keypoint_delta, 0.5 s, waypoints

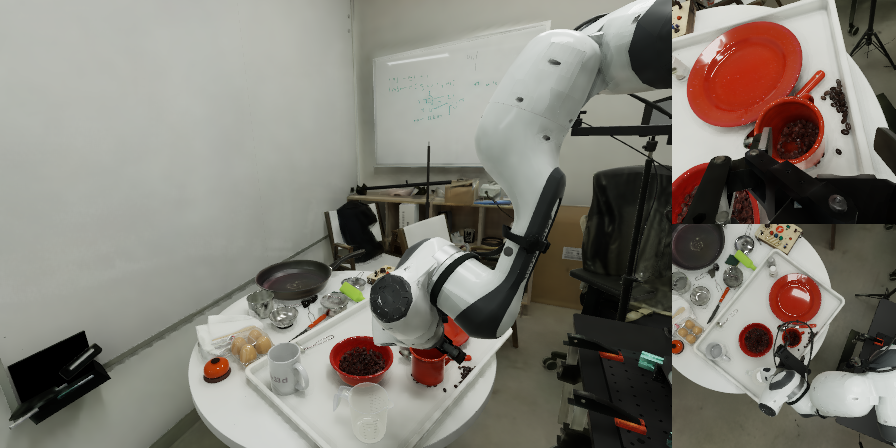R 204 470 647, 41 68 61, 64 27 -72, 88. Camera 617, -1 27 96, 100 5 0

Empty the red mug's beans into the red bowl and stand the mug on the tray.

R515522519526512470471489532
